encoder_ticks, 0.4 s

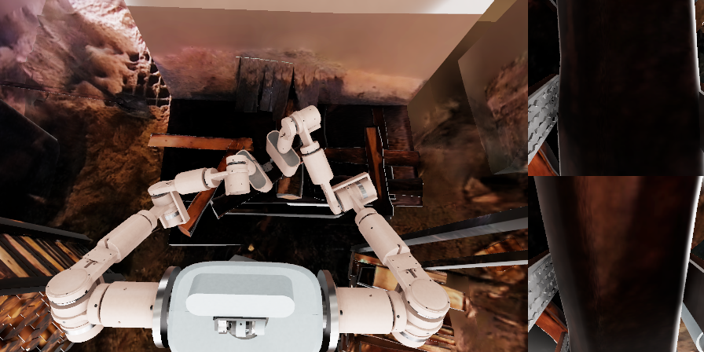R joints -36 104 68 -63 14 118 85, 467 -85 181, -3 4 -100, -81 -58 1, 75. L joints -136 -108 161 -86 -33 98 -28, 425 -28 186, 16 -24 -96, -82 -57 0, 75. Camera 76 -30 1238, 32 0 -95, 2 -100 1
1636,3236,2825,1333,2205,3386,3016,75,500,824,3879,1068,1672,3162,1725,75

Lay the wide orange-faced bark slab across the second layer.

1636,3235,2825,1333,2206,3386,3017,34,499,824,3879,1068,1672,3162,1724,82
